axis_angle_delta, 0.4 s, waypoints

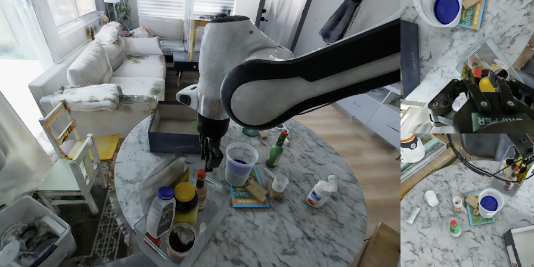R 590 198 221, 1 -1 -100, -87 49 -1, 44. Camera 339 478 607, 57 -55 -61, -65 -75 8

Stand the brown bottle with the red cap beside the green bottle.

position: 0.6 0.7 -0.3; rotation: 0.21 0.22 0.95 1.8; gripper: 4.4
